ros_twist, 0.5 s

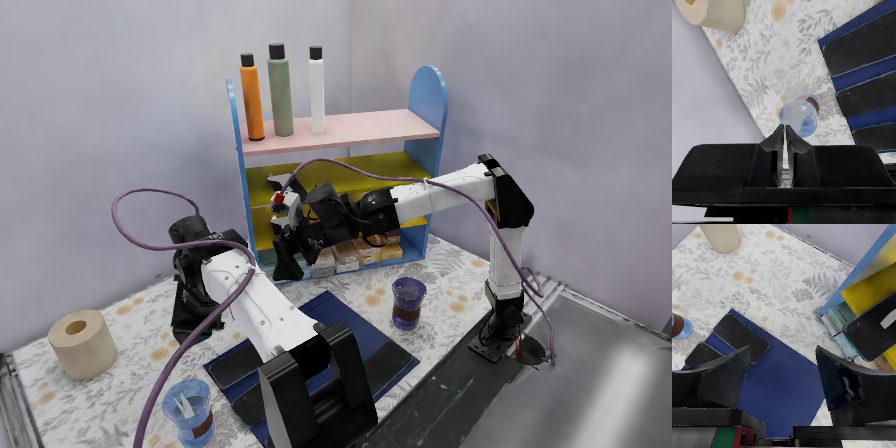R 374 56 210, 76 44 -47, 52 -85 4, 82. L 317 312 211, 53 12 -84, -44 -80 -39, 1. Camera -201 457 750, 60 -59 -54, -70 -71 0

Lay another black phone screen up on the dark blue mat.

right_twist: {linear: {x: 0.036, y: -0.090, z: 0.107}, angular: {x: 0.01, y: -0.14, z: -0.68}}
right_gripper: {position: 0.082}
left_twist: {linear: {x: -0.078, y: 0.025, z: 0.033}, angular: {x: 0.55, y: 0.35, z: 0.01}}
left_gripper: {position: 0.000}
